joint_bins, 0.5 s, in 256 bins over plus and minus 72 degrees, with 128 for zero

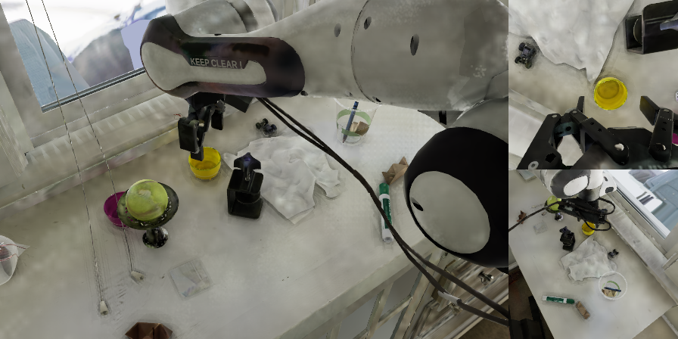R joints 8 21 7 -93 -2 114 -28, 639 172 77, 0 1 -100, -71 70 1, 80. Camera -6 360 744, 62 -26 -74, -39 -92 0

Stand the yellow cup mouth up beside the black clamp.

128 129 128 128 128 129 128 232
